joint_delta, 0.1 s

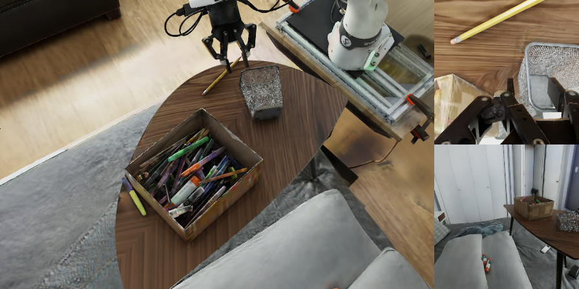R joints 40 -34 -67 -144 16 126 -100, 427 -79 79, 21 64 -74, -93 36 4, 44. Camera 961 436 1075, -31 -34 -89, -75 66 1

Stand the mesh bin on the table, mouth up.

R526511487473518555487501
